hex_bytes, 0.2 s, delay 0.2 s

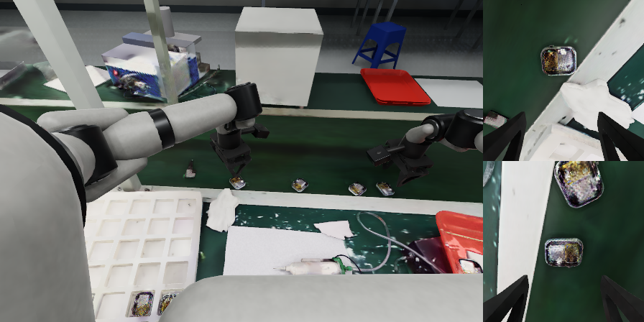R 428 512 438, 0 100 -1, -17 1 99, 63. L -31 485 446, -1 100 0, 51 1 -86, 63. Base. Camera 580, 0 72 69, 100 0 0

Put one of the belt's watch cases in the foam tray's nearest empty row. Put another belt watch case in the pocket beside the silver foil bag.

8028048028008008004948027F28B17FB7D378D4B5800800800
